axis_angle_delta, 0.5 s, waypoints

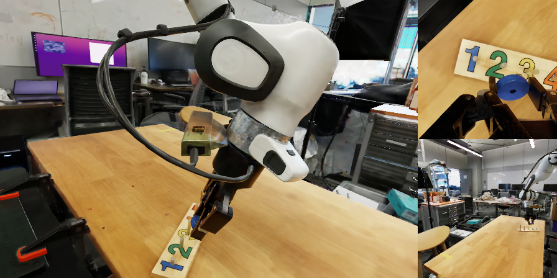R 375 -246 65, -24 32 -92, 70 71 7, 38. Camera 124 -507 340, 67 68 -31, 73 -68 8

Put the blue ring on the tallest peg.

position: 1.0 -3.1 -0.6; rotation: -0.78 -0.62 -0.04 21.7; gripper: 2.0
